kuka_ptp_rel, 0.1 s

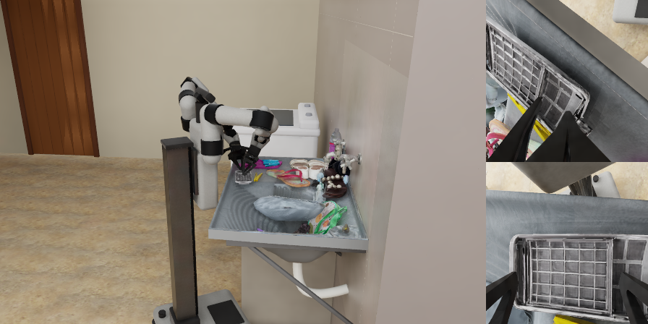R joints -89 56 -93 -132 11 -4 -81, 214 -54 42, -47 -3 -88, 35 91 -22, 89. L joints -102 69 -118 -136 -37 -22 -16, 230 26 31, 3 -57 -82, -2 82 -57, 0. Torso joints 678. Base. Camera -534 -1819 792, 36 87 -34, 92 -39 0

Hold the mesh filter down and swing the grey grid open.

R: PTP_REL {A1 0.00, A2 -0.38, A3 0.00, A4 0.15, A5 -0.01, A6 0.00, A7 0.29}
R: GRIP(89.8)
L: PTP_REL {A1 0.32, A2 -0.28, A3 -0.05, A4 0.19, A5 -0.29, A6 0.33, A7 0.21}
